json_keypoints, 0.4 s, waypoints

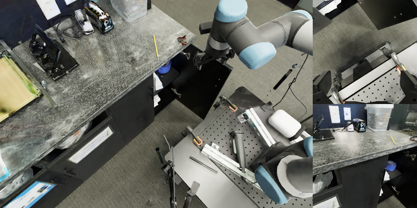R 463 10 596, 5 -15 -99, -49 -86 10, 85. Camera 225 490 1231, 34 -29 -89, -64 -77 0
{"arm": {"points": [456.4, 27.6, 714.4, 488.7, 55.5, 590.6, 437.0, -35.2, 601.1]}}

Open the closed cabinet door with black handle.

{"arm": {"points": [505.3, 92.0, 602.7, 535.8, 111.5, 476.9, 499.2, 15.2, 496.8]}}
